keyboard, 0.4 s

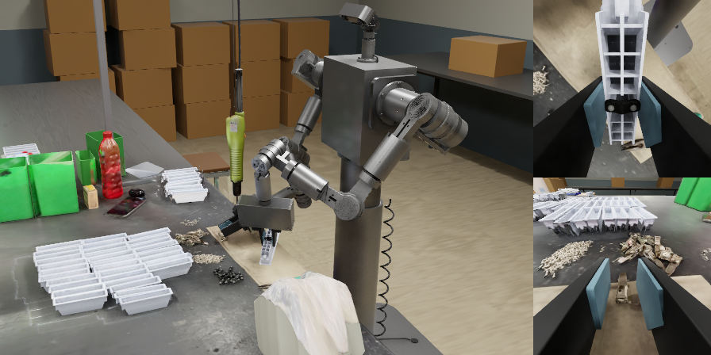R -134 828 1778, -86 41 -30, -33 0 94, 24. L 7 777 1597, 8 94 33, 97 0 -23, 24. Camera 871, 0 34 94, 100 0 0

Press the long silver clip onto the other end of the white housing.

R> a6 f9 w1 e4 x1 L> x10
